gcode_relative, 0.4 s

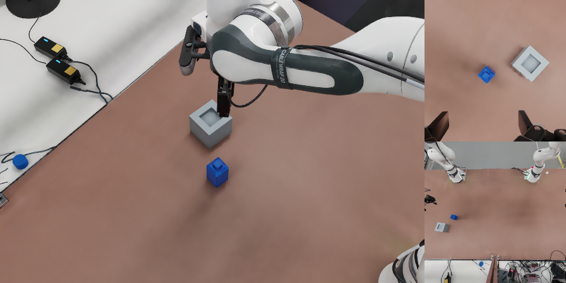R 565 21 347, -2 2 -100, 54 -84 -3, 86. Camera 175 534 1227, 33 -39 -86, -76 -64 0

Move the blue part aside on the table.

G91 G1 X-0.5 Y9.6 Z-41.2 A-0.2 B0.1 C9.8 S86.2
